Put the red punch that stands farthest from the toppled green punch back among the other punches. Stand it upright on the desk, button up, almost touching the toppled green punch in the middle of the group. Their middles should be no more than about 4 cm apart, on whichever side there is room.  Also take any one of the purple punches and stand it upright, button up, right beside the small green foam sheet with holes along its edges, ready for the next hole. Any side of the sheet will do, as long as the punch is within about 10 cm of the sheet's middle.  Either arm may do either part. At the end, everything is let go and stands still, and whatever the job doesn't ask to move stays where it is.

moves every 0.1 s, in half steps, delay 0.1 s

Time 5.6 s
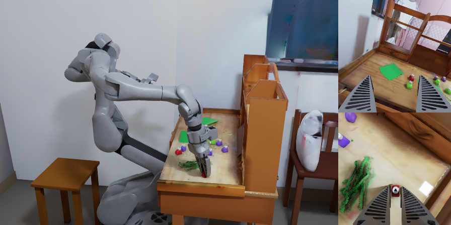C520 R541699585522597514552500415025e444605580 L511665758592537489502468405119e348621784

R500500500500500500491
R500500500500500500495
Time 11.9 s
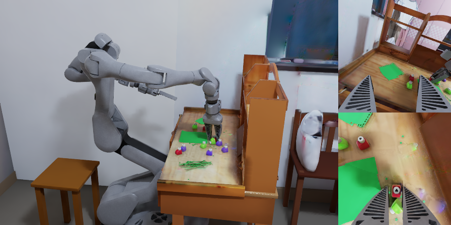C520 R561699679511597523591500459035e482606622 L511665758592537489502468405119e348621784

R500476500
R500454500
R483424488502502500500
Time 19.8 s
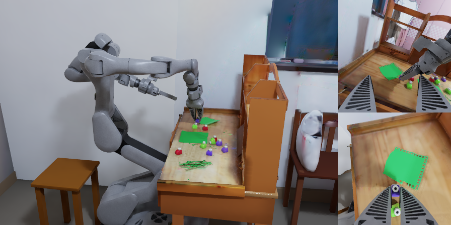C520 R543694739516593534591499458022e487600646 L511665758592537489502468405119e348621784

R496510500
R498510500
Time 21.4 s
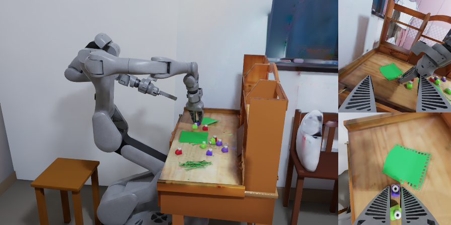C520 R543698739516593534591500458030e487601646 L511665758592537489502468405119e348621784

R496504500
R496504500
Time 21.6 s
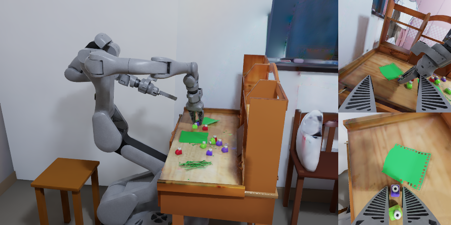C520 R543698738516593534591499458035e487601646 L511665758592537489502468405119e348621784

hold
hold
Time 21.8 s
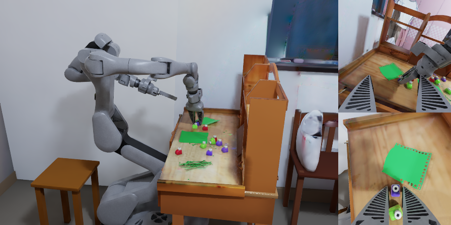C520 R543699738516593534591499458035e487601646 L511665758592537489502468405119e348621784

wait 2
R498482502
R500466502
R504438498
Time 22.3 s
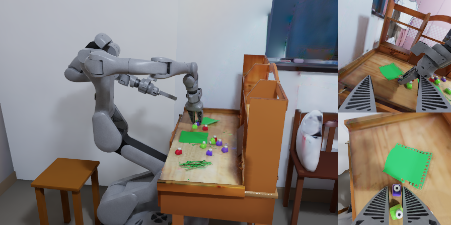C520 R542697739516593534591500458035e487600646 L511665758592537489502468405119e348621784

R504424496
R498410482500500500521
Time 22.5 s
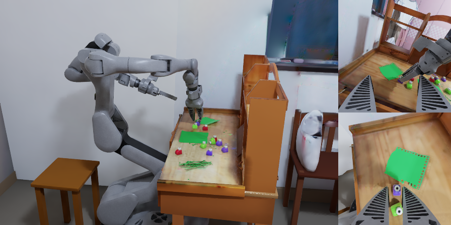C520 R542691739515593534591500458035e487597645 L511665758592537489502468405119e348621784

R493406469500500500521
R494424460498500498516
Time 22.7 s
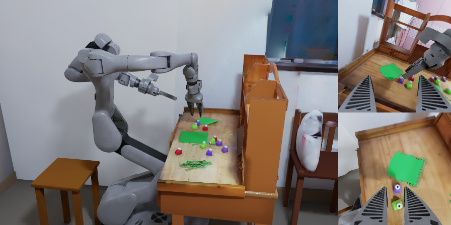C520 R541683737515593535591501459050e488593643 L511665758592537489502468405119e348621784

R494446462498500498507
R496472478
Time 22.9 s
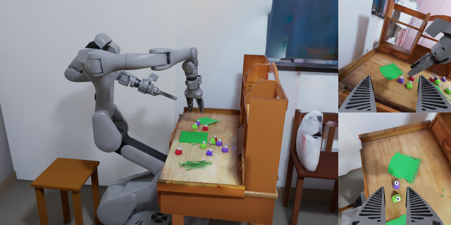C520 R540676734515593534591501459059e488589640 L511665758592537489502468405119e348621784

R501486492e499482488
R502494498e499486494
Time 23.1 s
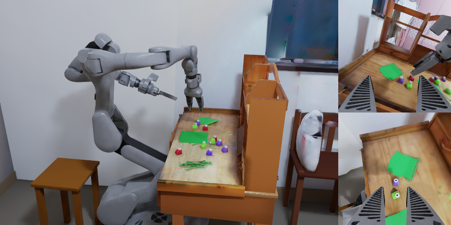C520 R539674732515593534591501458060e488587638 L511665758592537489502468405119e348621784

R504496500
hold
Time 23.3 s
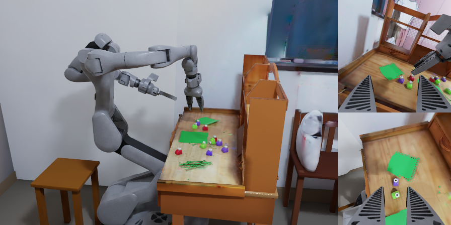C520 R540674732515593534591501458060e488586638 L511665758592537489502468405119e348621784

hold
hold
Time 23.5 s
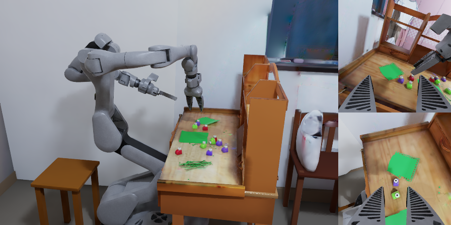C520 R540674732515593534591500459060e488586638 L511665758592537489502468405119e348621784

hold
hold
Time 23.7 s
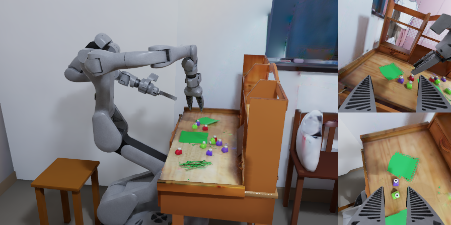C520 R540674732515593534591500459060e488586638 L511665758592537489502468405119e348621784

hold
hold
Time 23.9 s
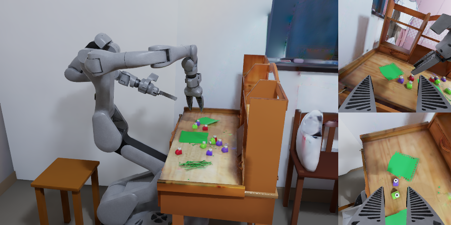C520 R540674732515593534591500459060e488586638 L511665758592537489502468405119e348621784

hold
hold
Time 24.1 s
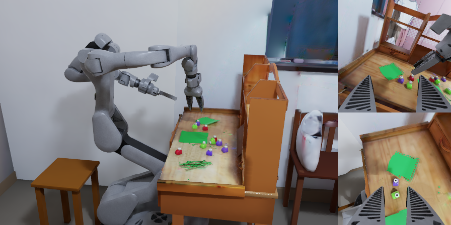C520 R540674732515593534591500459060e488586638 L511665758592537489502468405119e348621784

hold
hold
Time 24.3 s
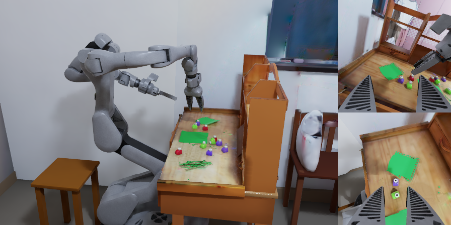C520 R540674732515593534591500459060e488586638 L511665758592537489502468405119e348621784

hold
hold
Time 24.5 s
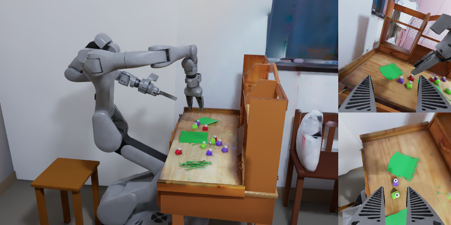C520 R540674732515593534591500459060e488586638 L511665758592537489502468405119e348621784

done
